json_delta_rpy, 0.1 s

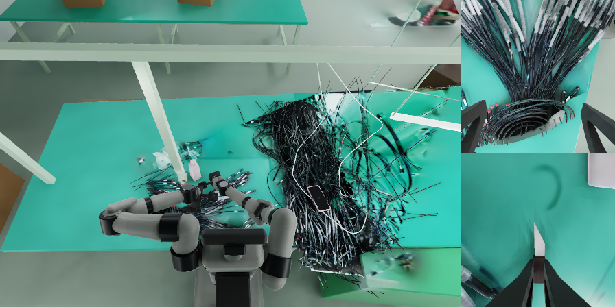R 529 85 18, 46 19 -87, 80 33 49, 9. L 290 162 212, -4 -3 -100, -100 4 4, 89. Camera -189 27 1374, 56 -3 -83, -2 -100 2

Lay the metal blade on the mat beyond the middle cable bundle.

{"right": {"grip": 0.06}}
